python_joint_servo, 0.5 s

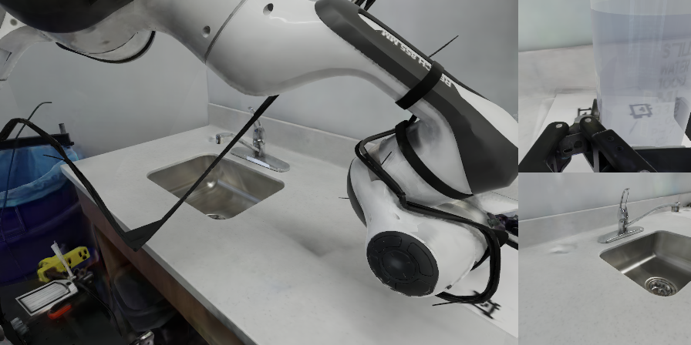R joints -23 40 -25 -96 134 131 47, 664 -516 118, 96 -20 -22, -21 -98 -2, 65. Camera 78 -481 404, 69 57 -44, 64 -77 0
arm.servo_j([-0.404, 0.698, -0.439, -1.670, 2.341, 2.286, 0.815])
arm.gripper.move(0.065)

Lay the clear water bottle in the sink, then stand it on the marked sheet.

arm.servo_j([-0.409, 0.729, -0.435, -1.673, 2.369, 2.257, 0.758])
arm.gripper.move(0.025)
